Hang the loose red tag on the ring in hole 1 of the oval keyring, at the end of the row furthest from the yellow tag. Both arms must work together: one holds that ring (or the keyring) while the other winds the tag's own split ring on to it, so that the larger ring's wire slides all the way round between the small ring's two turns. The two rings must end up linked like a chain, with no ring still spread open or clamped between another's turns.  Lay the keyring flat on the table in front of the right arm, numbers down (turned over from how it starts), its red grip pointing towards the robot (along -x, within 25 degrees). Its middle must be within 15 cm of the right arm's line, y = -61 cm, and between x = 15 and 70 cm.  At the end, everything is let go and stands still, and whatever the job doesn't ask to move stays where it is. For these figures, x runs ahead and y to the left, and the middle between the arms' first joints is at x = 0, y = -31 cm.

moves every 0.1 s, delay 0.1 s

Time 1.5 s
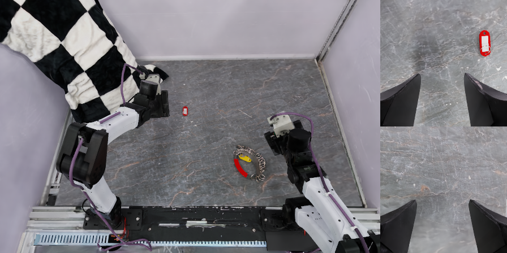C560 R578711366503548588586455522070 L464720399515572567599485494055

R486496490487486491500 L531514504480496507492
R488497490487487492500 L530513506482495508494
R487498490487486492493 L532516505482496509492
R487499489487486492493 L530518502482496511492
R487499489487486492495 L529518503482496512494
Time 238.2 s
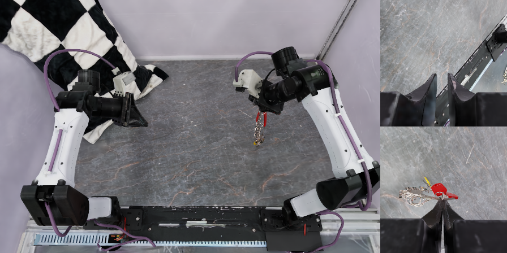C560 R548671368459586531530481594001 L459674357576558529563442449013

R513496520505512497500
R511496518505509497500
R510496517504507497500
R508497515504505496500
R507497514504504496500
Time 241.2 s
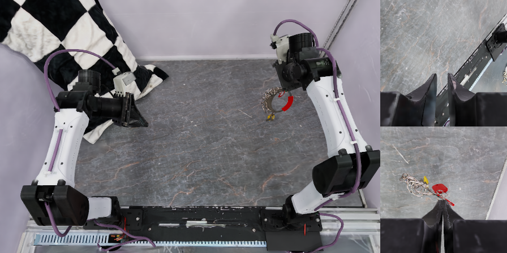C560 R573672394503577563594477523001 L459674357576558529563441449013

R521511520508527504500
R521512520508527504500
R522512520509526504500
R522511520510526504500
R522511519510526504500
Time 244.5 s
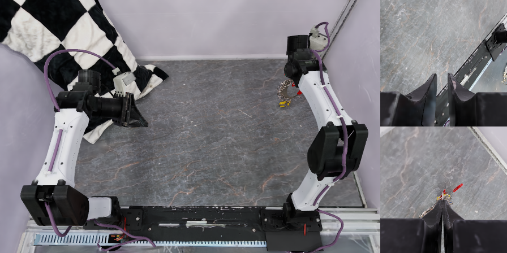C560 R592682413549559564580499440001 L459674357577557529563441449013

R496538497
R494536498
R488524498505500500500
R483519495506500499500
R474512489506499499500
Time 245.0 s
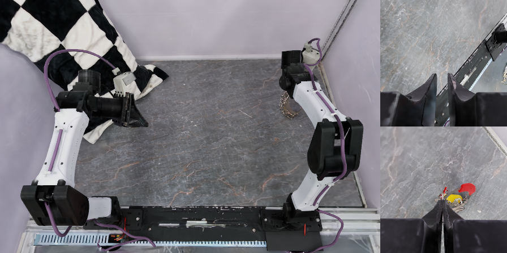C560 R592699411550561562579496439001 L459674357577557529563441449013

R466502486508499498500
R464492486510499498500
R465489485512501498500
R468493484511501497500
R470499483511502497500
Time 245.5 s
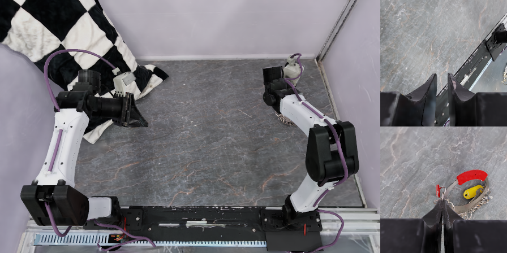C560 R582705405551557564580495441001 L459674357577557529563441449013

R471504483510502497500
R473506484510502497500
R475507485510502497500
R476509485510502497500
R478513486510502496500
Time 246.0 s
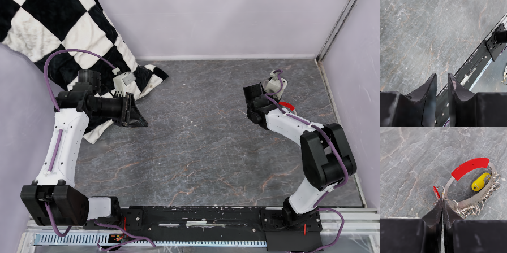C560 R570712398553549569581496441001 L459674357577557529563441449013

R478517487510502496500
R481521490509503496500
R485524492507503496500
R490520494506502496500
R493516494505502497500
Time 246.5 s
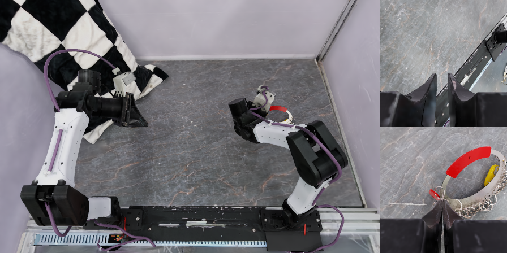C560 R562720393555540573580498440001 L459674357577557529563441449013

R494513495504501497500
R494512495503501497500
R494512495
R495512494
R495512494500500498500
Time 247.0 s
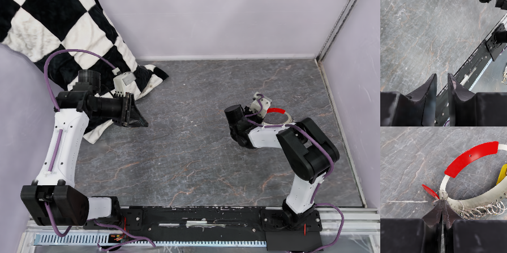C560 R561723393557534575579501439001 L459674357577557529563441449013

R496514493500500497500
R496516493499499496500
R496515493498499496500
R497512494498499497500
R497508494497499497500
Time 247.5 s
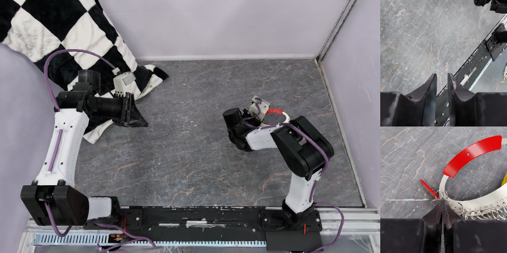C560 R560726393558531575579502438001 L459674357577557529563441449013

R497507494497499497500
R497508493496498497500
R497508494496498497500
R498508494496498497500
R500506495497499498500
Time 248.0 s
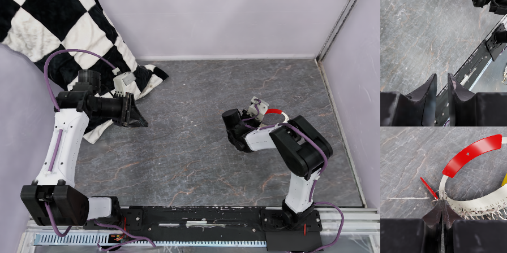C560 R559726392558531576579502439001 L459674357577557529563441449013

R501505496497499498500
R501504497
R501503498
R501503498
R501502498
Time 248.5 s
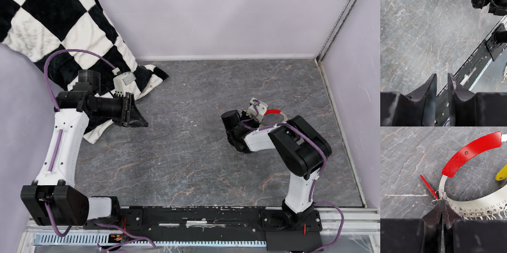C560 R559727392558531576579501439001 L459674357577557529563441449013

R501502498
R501502499
R501502499
R500502499
R500502499
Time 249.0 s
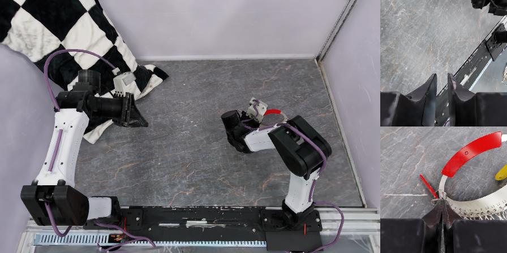C560 R559727391558531575579500439001 L459674357577557529563441449013

hold
hold
hold
hold
hold
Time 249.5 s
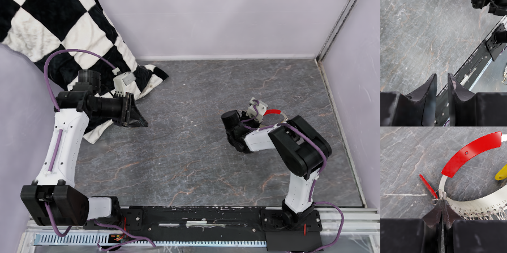C560 R559727391558531575579499439001 L459674357577557529563441449013

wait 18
R502490500498500502500
R504480501496500503500
R506470501494500505500
R507460502495500507500
R509450507498502509500
R509443511501503510500
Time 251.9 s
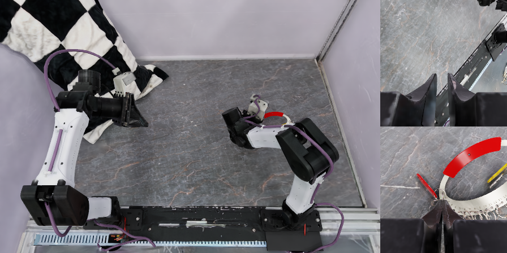C560 R561725389556542572581491442001 L459674357577557529563441449013

R509440515503503510500
R510440516503503509500
R512439518503503509500
R513437519503503509500
R513436521504502509500
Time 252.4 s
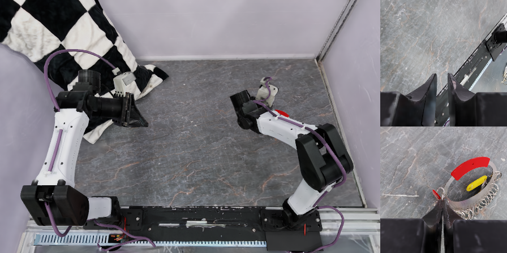C560 R564713391554553565580491441001 L459674357577557529563441449013

R513435521504502509500
R511437524504501508500
R509439527505501507500
R506445531505501505500
R504454534504501504500
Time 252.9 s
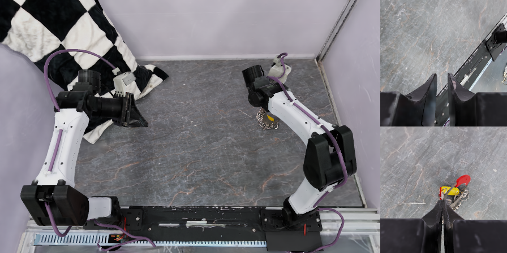C560 R567697398550561561580495440001 L459674357577557529563441449013

R503461535503501503500
R504460535503501503500
R505461531505501502500
R506464527506501502500
R506468521507501501500
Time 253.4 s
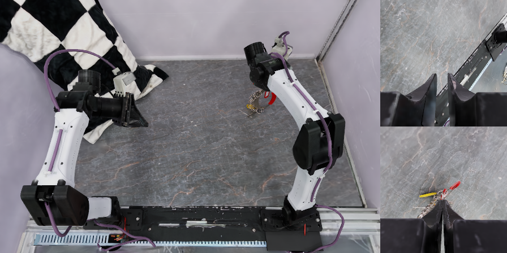C560 R566690408547568557580495441001 L459674357577557529563441449013

R506471518508501501500
R506471519509502501500
R506470520510502501500
R505469523511502501500
R506469523511502501500
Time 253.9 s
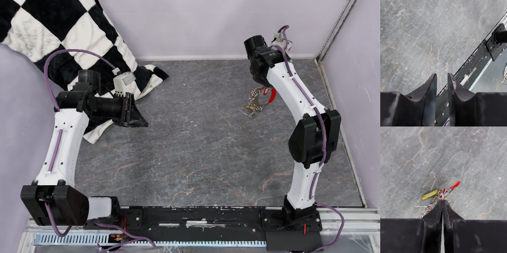C560 R566689410546570554581493441001 L459674357577557529563441449013

R506470522511502501500
R507471520511502501500
R507472517511502500500
R507472515512502500500
R507472516512502500500
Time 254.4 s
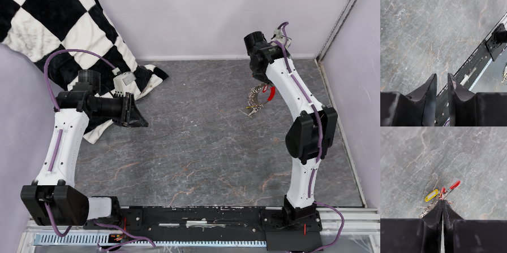C560 R565688412545572553581492442001 L459674357577557529563441449013

R507471516513502500500
R507471516513502500500
R506473515512502500500
R505476514512502500500
R503480511510502500500
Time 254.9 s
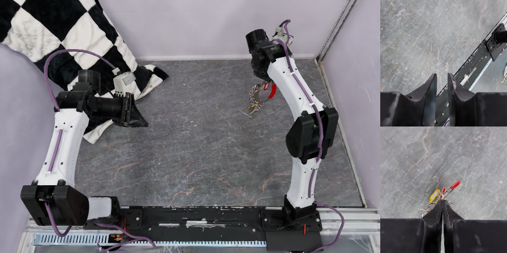C560 R566686414545570555581494441001 L459674357577557529563441449013

R502485507507502500500
R502488503505502500500
R502490500503501500500
R501494499
R501496498
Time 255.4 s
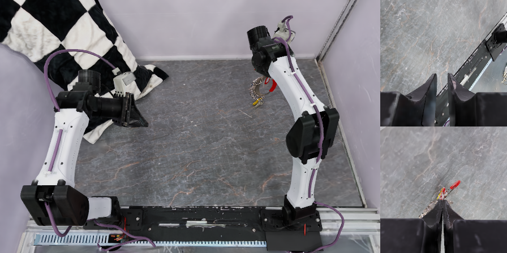C560 R567682417546566559580498440001 L459674357577557529563441449013

R500497498
R500498498
hold
hold
hold
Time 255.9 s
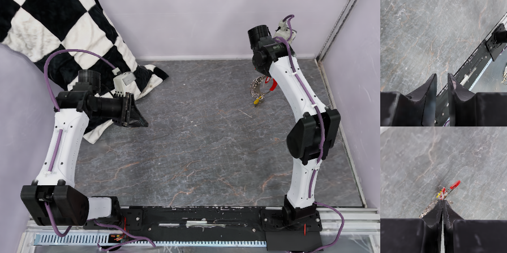C560 R567681417546566560580499440001 L459674357577557529563441449013

R500502499
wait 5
R510504503501501499500
R521505508
R530507512502502498500
R533508516503502497500
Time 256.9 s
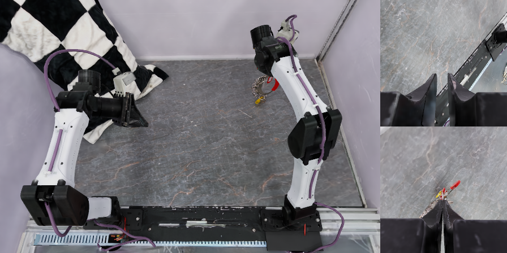C560 R569681417547565559579499439001 L459674357577557529563441449013

R526514513503500497500
R517518510503499498500
R508523503504499498500
R503525499505499498500
R499527494505500498500
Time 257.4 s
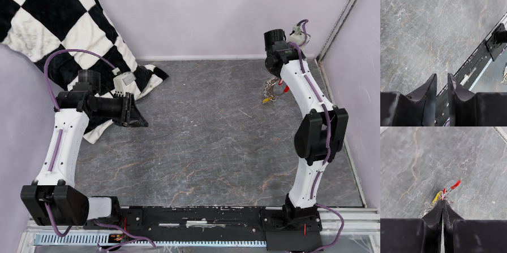C560 R581688419552563557576497435001 L459674357577557529563441449013

R499526492506500498500
R498523490506500498500
R499521486506501498500
R496518482506500498500
R495518479505499498500
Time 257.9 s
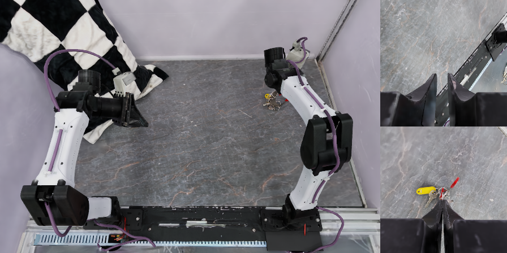C560 R584697412555559559574498433001 L459674357577557529563441449013

R492521475503498498500
R491525474501497498500
R490529474500496498500
R490530473500495498500
R488534474499494499500
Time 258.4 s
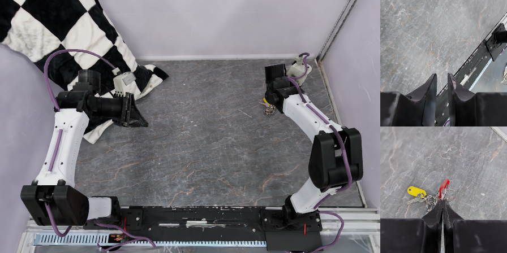C560 R585699401557553563573501432001 L459674357577557529563441449013

R486536476498493499500
R487526487500494499500
R487520491501494499500
R488517494502495499500
R488519491502495499500
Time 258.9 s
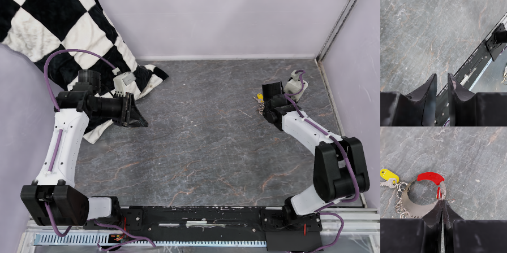C560 R583707392556553564576499435001 L459674357577557529563441449013

R490517493501496498500
R491516494500496498500
R492513496500497498500
R493514495500497498500
R493515493500497498500
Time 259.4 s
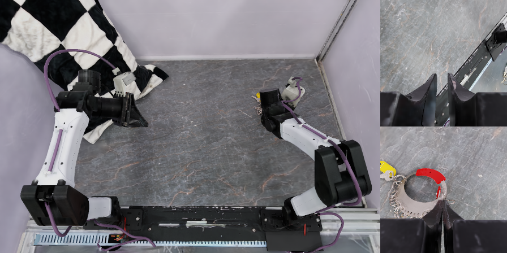C560 R581710390554551567577501437001 L459674357577557529563441449013

R493516493500497498500
R493516493499497498500
R493513495499497498500
R494511496499497498500
R495510497499497499500
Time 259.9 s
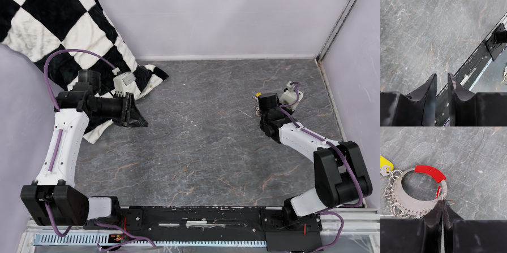C560 R580713388554550568578501437001 L459674357577557529563441449013

R495510497499498499500
R495510498498498498500
R495511497498498498500
R496510497498498498500
R498509498497498499500
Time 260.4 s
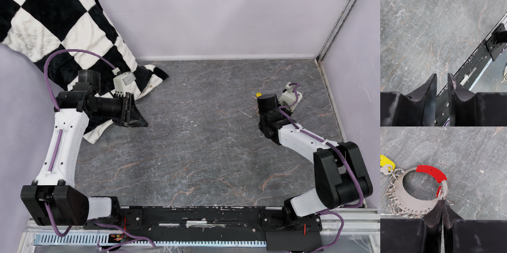C560 R579713388553549569579501438001 L459674357577557529563441449013

R500506500
R500505501
R500505501
R500503501
hold
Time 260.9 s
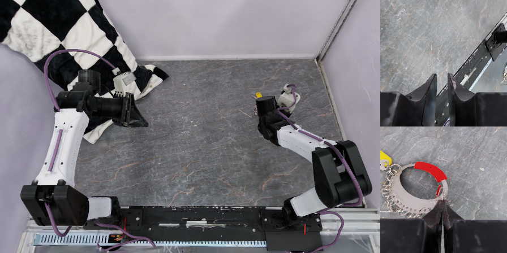C560 R579715387553550569579499439001 L459674357577557529563441449013

hold
hold
R488500499
R476500498
R465501498
R461499498
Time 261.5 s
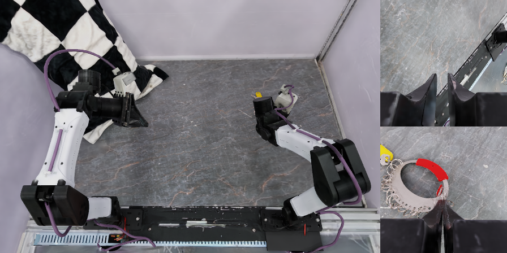C560 R575716387551550569581499441001 L459674357577557529563441449013

R465498500501504500500
R469497502501505499500
R472497506502507498500
R473497510502507497500
R477498515502507496500
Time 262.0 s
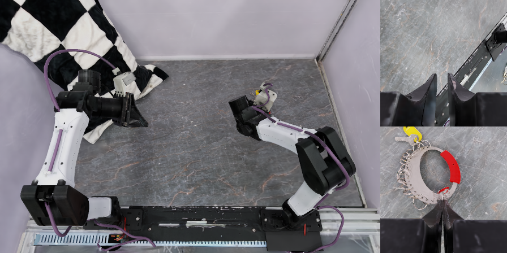C560 R558716390549551571582500443001 L459674357577557529563441449013

R481498518502507496500
R487498521502507496500
R490498523503507495500
R492500522503506494500
R494502522503506494500
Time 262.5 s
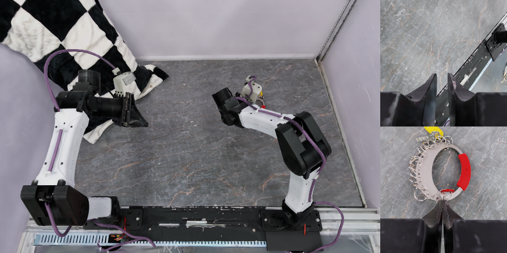C560 R549717400553549569579501439001 L459674357577557529563441449013

R495505517503505493500
R494506514504504493500
R493509508505503493500
R490509506506503494500
R491503504506502495500
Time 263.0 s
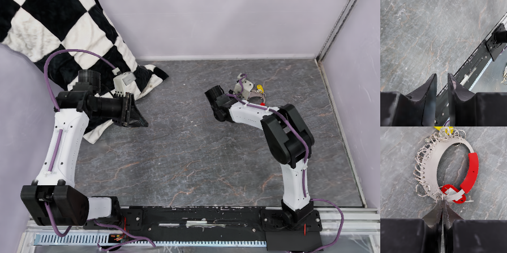C560 R546723406557545568577498437001 L459674357577557529563441449013

R491500504507502496500
R492500503506502497500
R492502502505502497500
R494502501504502497500
R493503499503502498500
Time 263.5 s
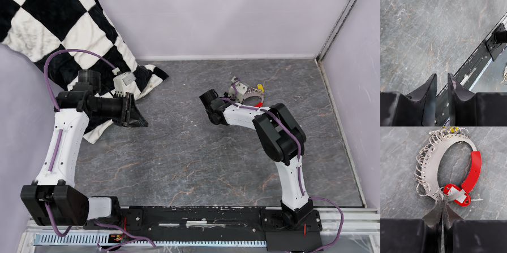C560 R543725408559539570577498436001 L459674357577557529563441449013

R493504498503501498500
R492507498503501498500
R492508496502501498500
R494508496
R495507496
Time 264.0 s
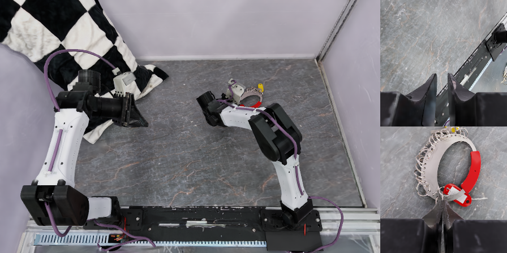C560 R541726408561535571576499435001 L459674357577557529563441449013

R496507496
R496507496
R496507496
R496507496
R496507496
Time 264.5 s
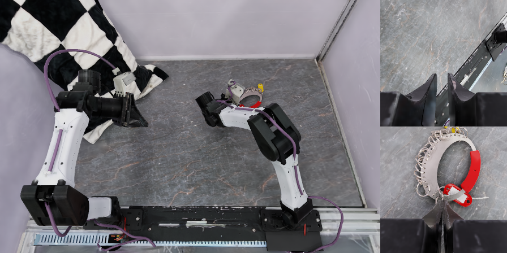C560 R541726408562534571575500434001 L459674357577557529563441449013

R498506496
R499505496497499499500
R500505497497499499500
R500505497497499499500
R501505497
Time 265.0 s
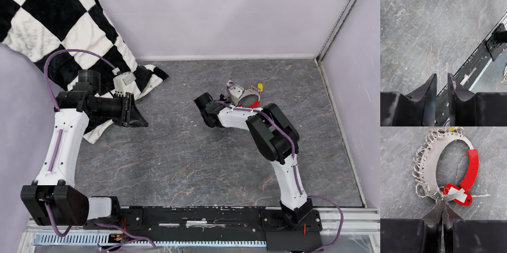C560 R540726408562534571575500434001 L459674357577557529563441449013

R501504498
R500504498
R500504498
R500504498
R500504498
R500504498
R501503498
R501503498
R501503498
R501503498
R501503498
R501503498
R501503498
R501503498
R501503498
R502501505499501500500
R503499511499503500500
R504498518499505500500
R505497524500507501500
R506497528501508502500
R509498529503509504500
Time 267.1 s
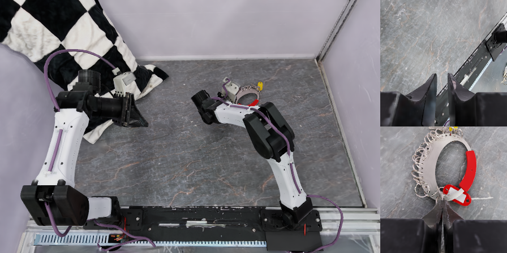C560 R539726411564534569574494433001 L459674357577557529563441449013

R512498529504510504500
R512499527504510505500
R511499522504509504500
R511500519504508504500
R511501517504506504500
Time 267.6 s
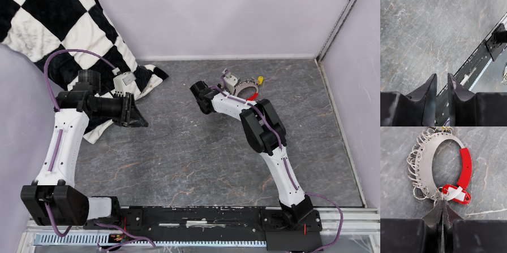C560 R540727419569534563569493428001 L459674357577557529563441449013

R511501518505506504500
R510501516505505505500
R510502517505505505500
R509503517505505505500
R509504519505506505500
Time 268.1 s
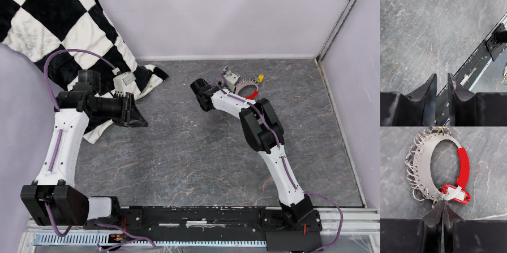C560 R541727421571534562567493426001 L459674357577557529563441449013

R509504518505506505500
R509504515505505505500
R508504511505504505500
R507504510505503505500
R507504510505503505500
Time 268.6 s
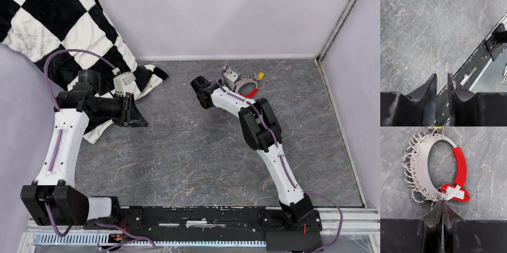C560 R541727423572533560566493425001 L459674357577557529563441449013

R508504510504503505500
R507504509504503505500
R505504507503503504500
R502504505502502503500
R501504504
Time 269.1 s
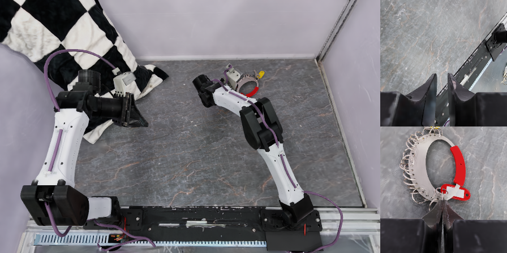C560 R543727425573533560564497423001 L459674357577557529563441449013

R500504501
R500504500
R499503500
R499504500
R499503500
R499503500
R499503500
R499504500
R499503499
R499503500
R511503493499497501500
R522502487499495501500
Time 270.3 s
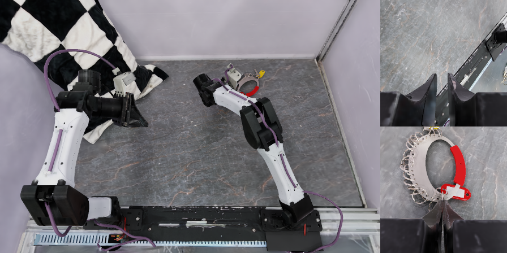C560 R543727426573533560563499423001 L459674357577557529563441449013

R531500482499492501500
R536499482496490500500
R535498484496489499500
R533496484495488498500
R534496481494487497500
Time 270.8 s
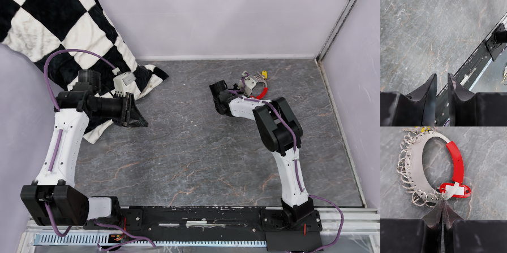C560 R555727419568533565567506426001 L459674357577557529563441449013

R536496477494487495500
R538496474494487494500
R539496472494487493500
R537495470494488492500
R536495468494489491500
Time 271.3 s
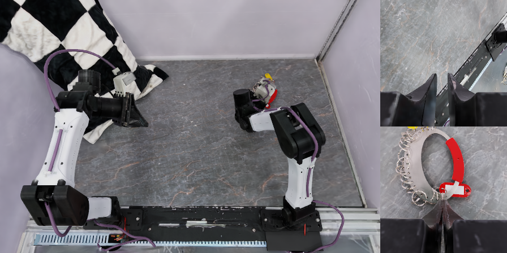C560 R568728413556535575577509437001 L459674357577557529563441449013

R530495465494491491500
R524495462493492491500
R514495461494495491500
R506495460494498491500
R495494464495502492500
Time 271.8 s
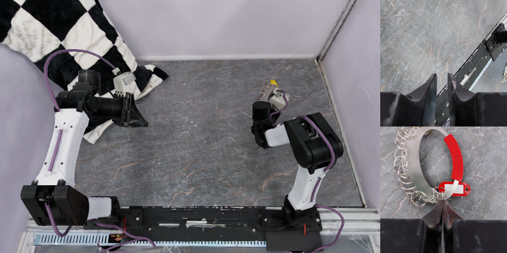C560 R576728402547535581585508447001 L459674357577557529563441449013

R487494466495505492500
R477494471495506493500
R474494474496508493500
R473494479496509494500
R472494483497510495500
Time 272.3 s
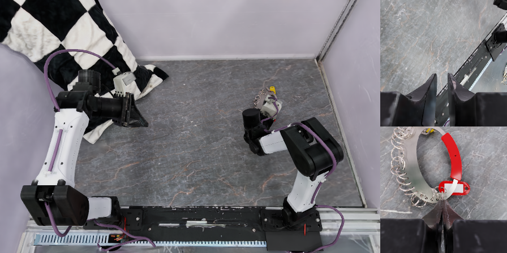C560 R568728394549535580584505446001 L459674357577557529563441449013

R474495487497510495500
R477496488498509495500
R486496489498507495500
R488496489498506495500
R488496490498504495500
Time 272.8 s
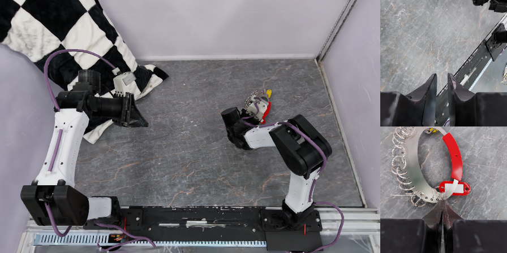C560 R558728393556535575579504439001 L459674357577557529563441449013

R485496491497503495500
R487496491497501496500
R487496492497500497500
R487497492498499497500
R485497493498499497500
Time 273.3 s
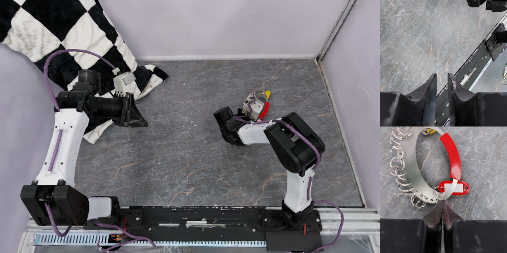C560 R555728393561534571575503434001 L459674357577557529563441449013

R483497493497498497500
R482497494497498498500
R484498494497498499500
R486497494498497499500
R488497494498497500500
